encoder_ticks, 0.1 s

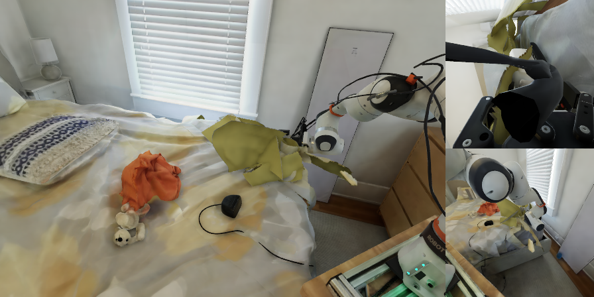R joints -26 75 12 -75 98 121 126, 778 -27 56, 70 69 -19, -24 -3 -97, 77. Camera -68 646 712, 75 -35 -56, -40 -91 4
1749,2898,2190,1193,3168,3427,3480,77

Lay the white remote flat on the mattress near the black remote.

1752,2900,2188,1202,3169,3435,3465,77
